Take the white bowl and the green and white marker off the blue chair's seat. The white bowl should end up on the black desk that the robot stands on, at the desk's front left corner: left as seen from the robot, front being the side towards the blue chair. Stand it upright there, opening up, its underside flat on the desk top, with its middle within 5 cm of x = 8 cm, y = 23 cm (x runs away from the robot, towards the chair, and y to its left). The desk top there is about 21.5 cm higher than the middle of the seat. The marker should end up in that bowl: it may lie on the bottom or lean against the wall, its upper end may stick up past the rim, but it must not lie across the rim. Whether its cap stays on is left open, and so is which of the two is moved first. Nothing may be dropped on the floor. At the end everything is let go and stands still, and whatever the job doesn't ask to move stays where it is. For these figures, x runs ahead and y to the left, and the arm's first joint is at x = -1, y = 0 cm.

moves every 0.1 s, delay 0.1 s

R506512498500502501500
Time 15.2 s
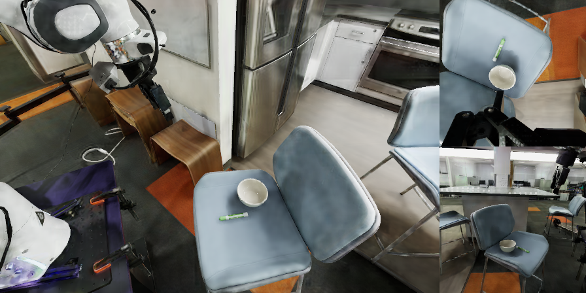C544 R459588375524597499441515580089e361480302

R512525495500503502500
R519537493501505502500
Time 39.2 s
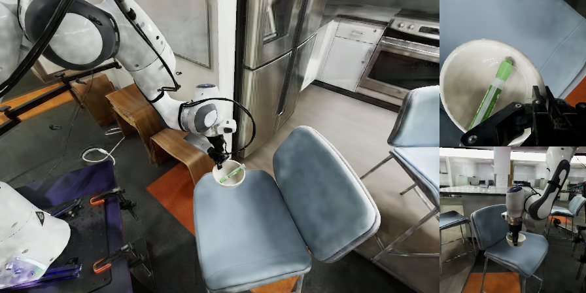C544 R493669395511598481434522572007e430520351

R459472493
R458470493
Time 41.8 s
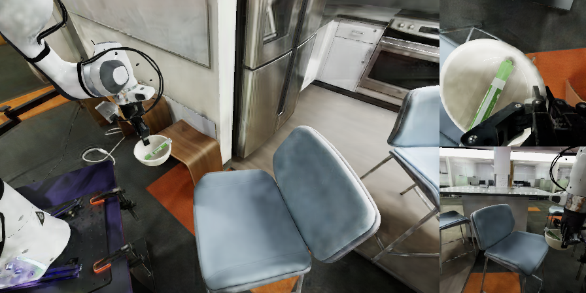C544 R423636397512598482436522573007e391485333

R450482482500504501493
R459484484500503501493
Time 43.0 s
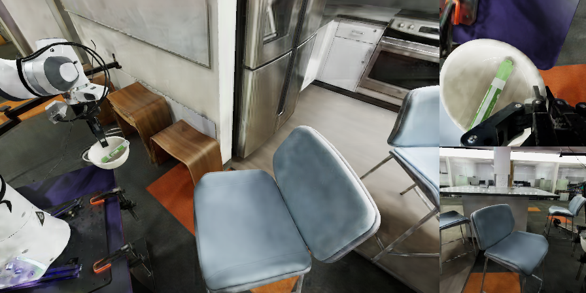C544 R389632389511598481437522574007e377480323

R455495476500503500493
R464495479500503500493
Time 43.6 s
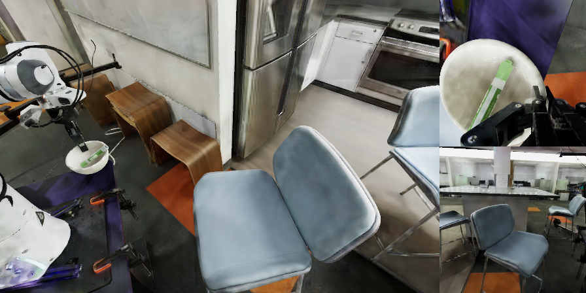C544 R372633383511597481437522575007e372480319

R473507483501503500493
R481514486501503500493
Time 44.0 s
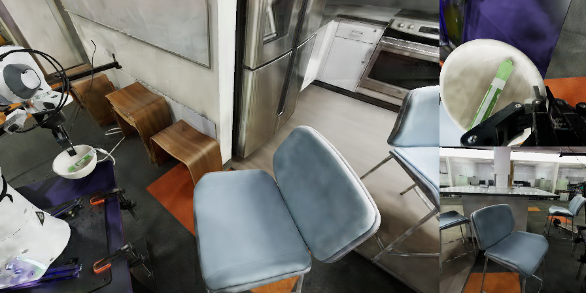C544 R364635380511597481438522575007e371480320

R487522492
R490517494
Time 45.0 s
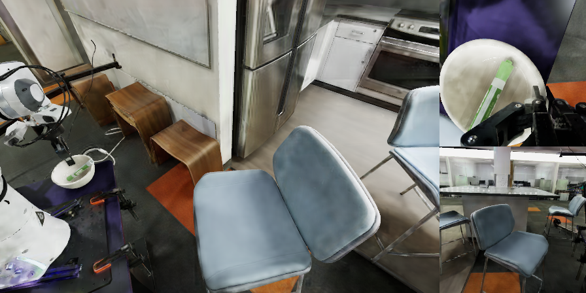C544 R361644377511597481438522575007e374483330

R501504501
R501503501
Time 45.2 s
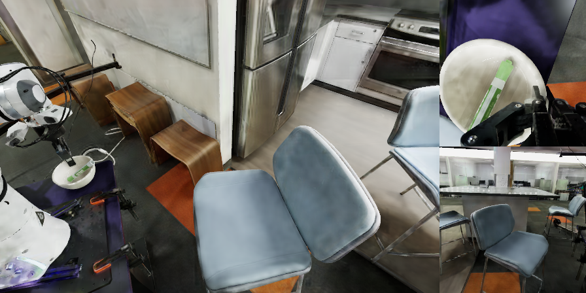C544 R361645378511597481438522575007e374483331

R501503501
R501503501
R500503501
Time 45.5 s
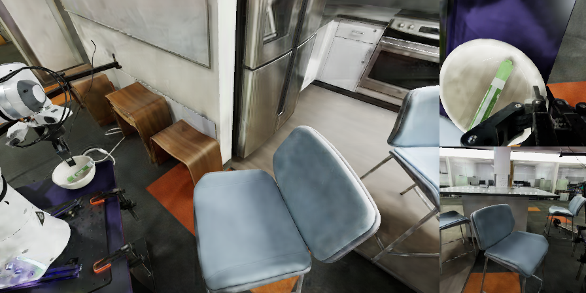C544 R361645378511597481439522576007e374483331

R500503500
R499503500
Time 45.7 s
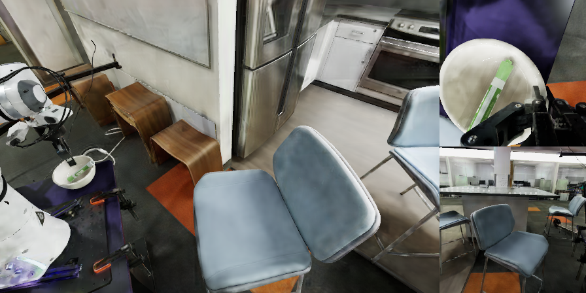C544 R361645378511598481439522576007e374483331

R499503500
R499503500500501501533
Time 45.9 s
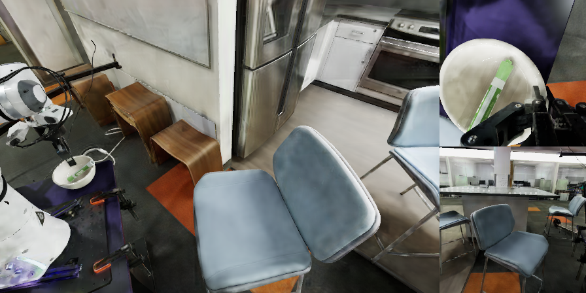C544 R361645378511598481439522576007e374483331

R499503500500501501533
R499503500500500501532
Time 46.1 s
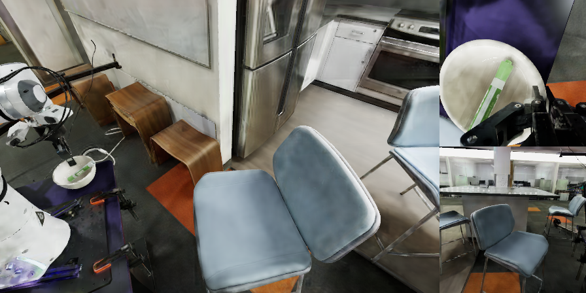C544 R361645378510598481439521577017e375483332

R499502498500500500523
R499501498500500500514
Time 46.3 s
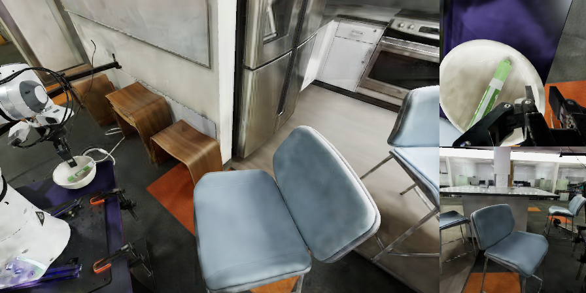C544 R361646378510598481439521577038e375483332

R499499498500500500505
hold
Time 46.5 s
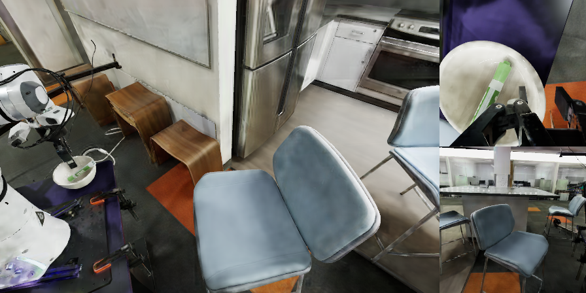C544 R361646378510598481439521577040e375483333

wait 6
R499485501
R498472504
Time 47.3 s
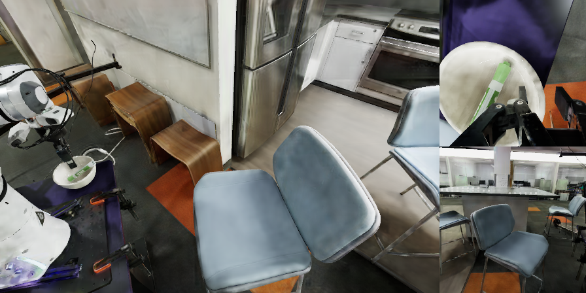C544 R361645378509598481440521577040e375483332

R498454505500499499511
R500441506500498498511
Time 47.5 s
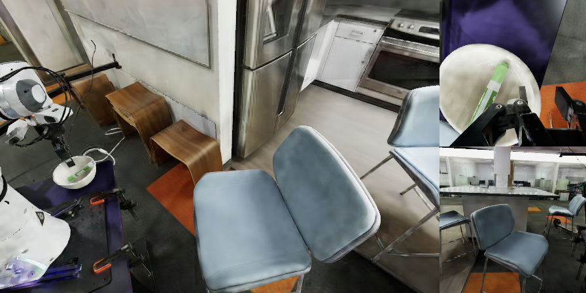C544 R359642379508598481440520578042e373482327

R502432504500498498540
R502428502500498498538
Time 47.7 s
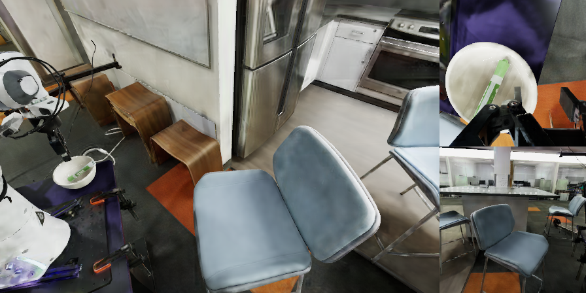C544 R359633380508598481441520578052e370480317

R503446499500498498537
R503466497500498499528
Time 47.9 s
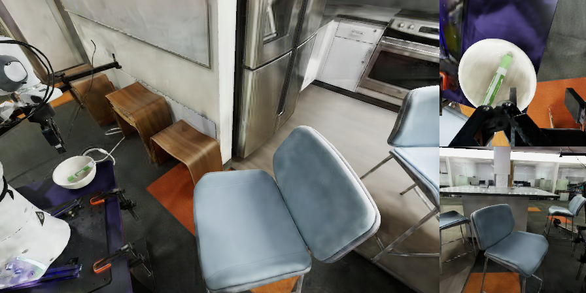C544 R359624381510598482440520578070e367479307

R503484496499498500519
R503496495498499501510
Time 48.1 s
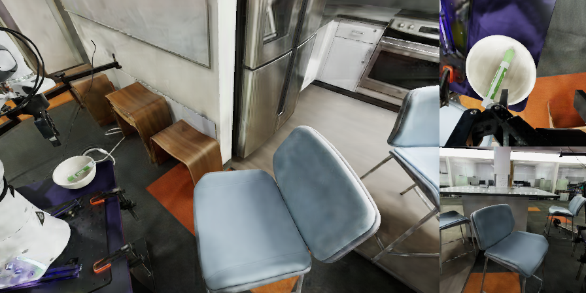C544 R359619381511598484440520578088e366479301

R502500494497499501500
R502501494497499501500
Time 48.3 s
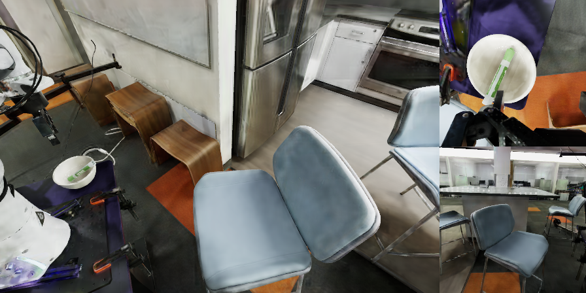C544 R359620381511598483440520577089e366479301

R502500496
R502500499
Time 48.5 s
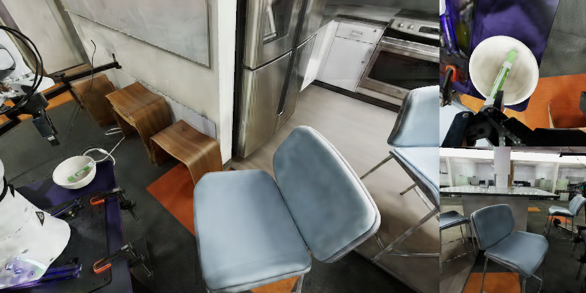C544 R360620380511598482439521577089e366479301

hold
hold
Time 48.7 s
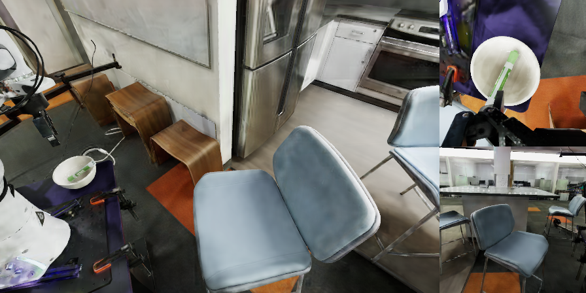C544 R360620380510598481439521576089e366479301

hold
hold
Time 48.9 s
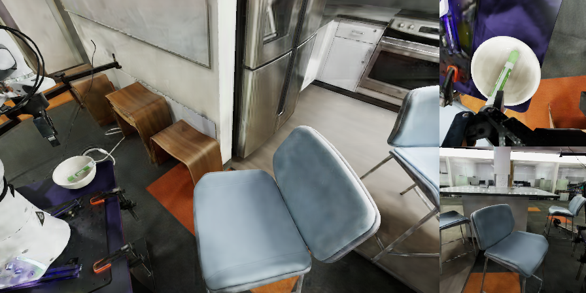C544 R360620380510598481439521576089e366479301

hold
hold
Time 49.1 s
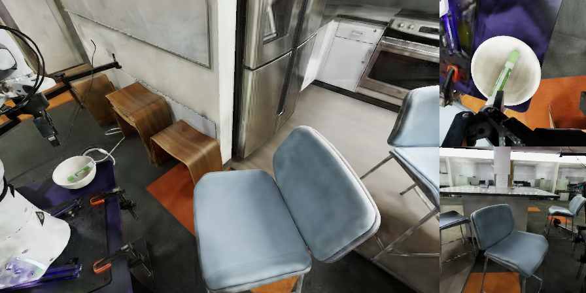C544 R360620380510598481439521576089e366479301

hold
hold
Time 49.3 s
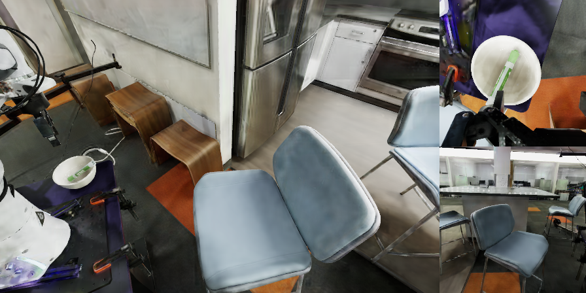C544 R360620380510598481439521577089e366479301

hold
hold
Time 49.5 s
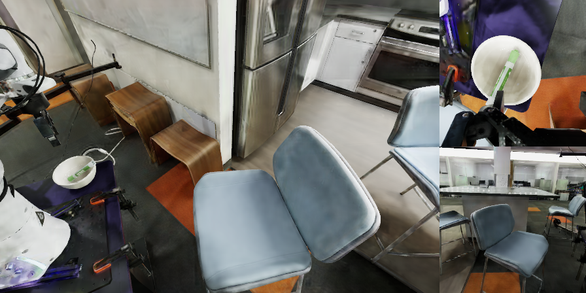C544 R360620380510598481439521577089e366479301

hold
hold
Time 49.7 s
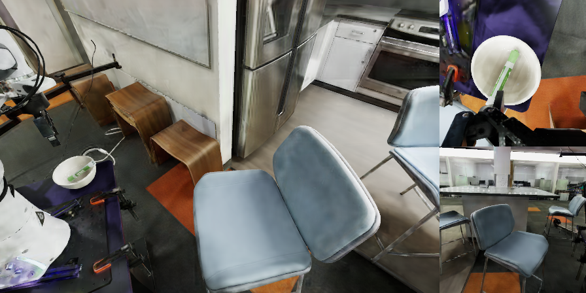C544 R360620380510598481439521577089e366479301

hold
hold
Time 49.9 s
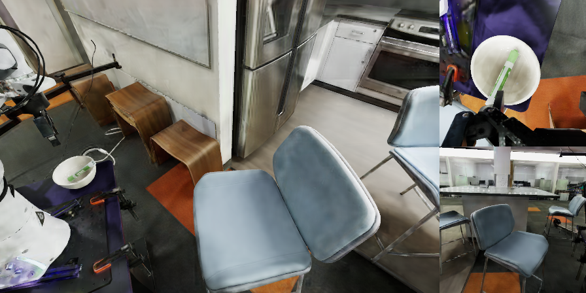C544 R360620380510598481439521577089e366479301

done
